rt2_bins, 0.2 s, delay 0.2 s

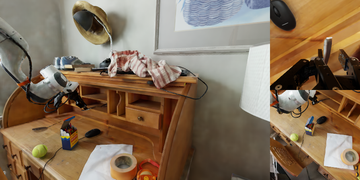R 724 160 179, 61 -5 -79, 41 88 25, 36. Camera 246 -671 478, 77 61 -20, 63 -78 0

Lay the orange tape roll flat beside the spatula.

0 106 124 138 131 134 119 151
